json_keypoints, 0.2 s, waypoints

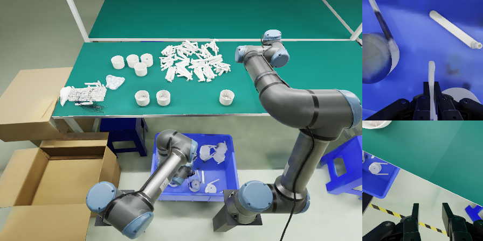R 608 -480 900, -12 -14 -98, 50 -86 6, 31. L 341 -64 122, 0 0 -100, 24 -97 0, 7. Camera -199 -3 1726, 57 -1 -82, -1 -100 1
{"right": {"points": [621.9, -462.7, 1018.2, 595.0, -457.9, 898.6, 620.3, -501.6, 901.9]}, "left": {"points": [341.5, -63.8, 242.5, 344.6, -77.4, 122.5, 338.0, -51.2, 122.4]}}

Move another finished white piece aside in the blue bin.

{"right": {"points": [622.0, -462.5, 1017.9, 594.8, -458.6, 898.5, 619.5, -501.5, 901.8]}, "left": {"points": [323.4, -49.7, 200.6, 324.9, -60.2, 80.6, 321.6, -39.9, 80.5]}}
